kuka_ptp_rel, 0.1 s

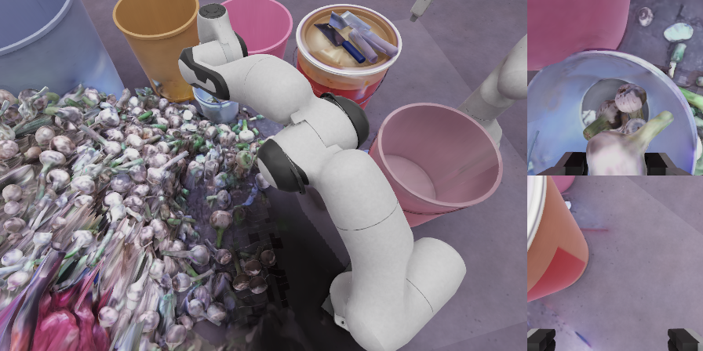R joints 0 -44 1 -156 -1 118 44, 337 -376 357, 11 -2 -99, 4 -100 3, 78. L joints -14 54 -9 -62 11 123 130, 759 122 175, 15 -1 -99, -93 33 -14, 38. Camera 189 563 900, 28 -33 -90, -77 -63 -1

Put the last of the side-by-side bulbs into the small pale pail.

L: PTP_REL {A1 -0.21, A2 0.73, A3 0.16, A4 0.25, A5 0.29, A6 0.22, A7 0.31}
L: GRIP(17.2)
